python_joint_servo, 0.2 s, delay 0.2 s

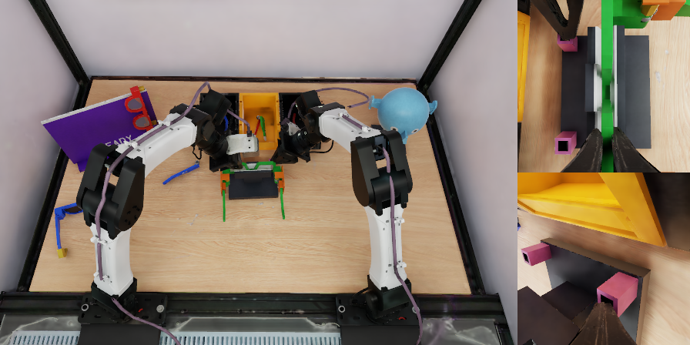R joints 19 128 95 -47 -38 19, 402 -62 52, -6 63 -78, 4 -78 -63, 0. L joints -27 115 89 -48 25 55, 356 38 102, 3 -48 -87, -100 -6 0, 7. Camera -164 -6 964, 50 -1 -87, 0 -100 1
right.servo_j([0.326, 2.241, 1.656, -0.814, -0.665, 0.323])
right.gripper.move(0.000)
left.servo_j([-0.466, 1.999, 1.545, -0.839, 0.439, 0.962])
left.gripper.move(0.007)

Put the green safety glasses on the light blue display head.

right.servo_j([0.328, 2.278, 1.631, -0.810, -0.615, 0.329])
left.servo_j([-0.465, 1.973, 1.595, -0.871, 0.465, 0.960])
left.gripper.move(0.000)
